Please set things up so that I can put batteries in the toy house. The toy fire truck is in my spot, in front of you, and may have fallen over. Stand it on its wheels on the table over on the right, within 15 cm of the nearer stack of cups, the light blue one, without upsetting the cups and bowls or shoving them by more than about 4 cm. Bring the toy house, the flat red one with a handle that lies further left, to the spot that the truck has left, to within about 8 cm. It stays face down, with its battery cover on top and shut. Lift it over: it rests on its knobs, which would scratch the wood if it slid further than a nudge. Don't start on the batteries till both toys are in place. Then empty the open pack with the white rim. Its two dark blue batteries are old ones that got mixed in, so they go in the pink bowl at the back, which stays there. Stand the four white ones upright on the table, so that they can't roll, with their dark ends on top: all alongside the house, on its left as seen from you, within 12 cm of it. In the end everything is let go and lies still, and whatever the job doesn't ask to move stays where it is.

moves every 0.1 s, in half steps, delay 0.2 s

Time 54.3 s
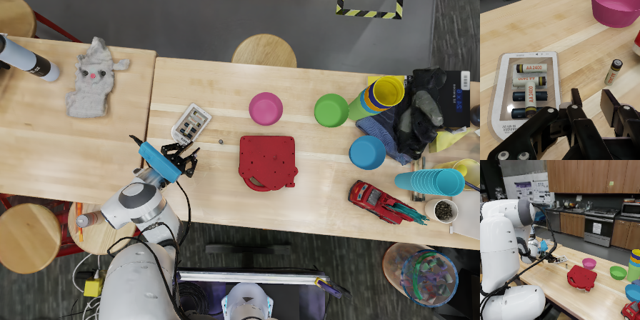C586 R452721279551561561576501435028e473599176

R453546540482494509500
R468562521488496503500
R476566511490498501500
R479548508492500500500
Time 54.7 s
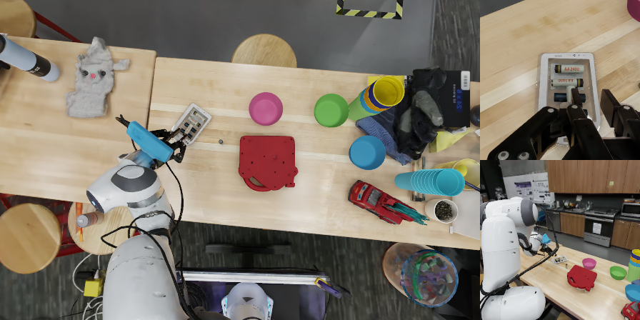C586 R446719286543568559579502439028e475600177

R482530509
R484518509
R486514508
R487514506
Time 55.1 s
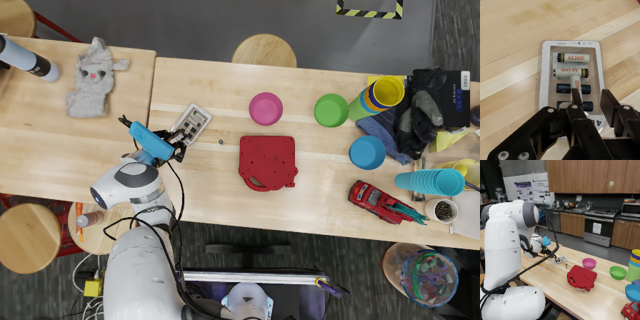C586 R445724286543570558580501440028e473602180

R489514505
R493512504
R497508503
hold
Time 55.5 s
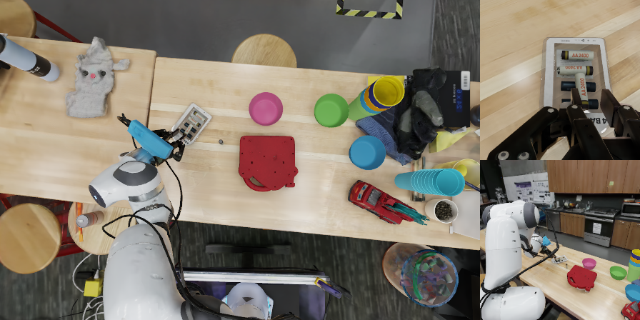C586 R444726287543571557579501439028e472603181

hold
R503496497
R503494497
R505494497
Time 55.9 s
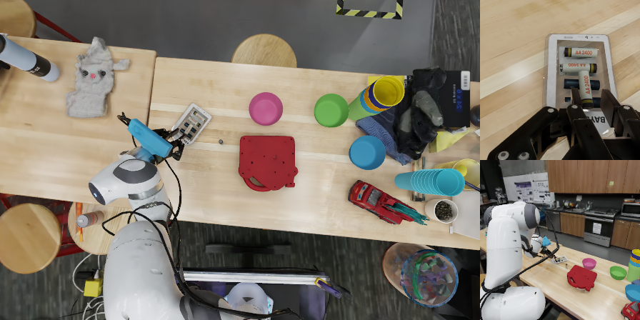C586 R443727288543571556579500439028e472604183

R503494497
R503494497
R503494497
R503496497
R501496498
R501496498
R501496496
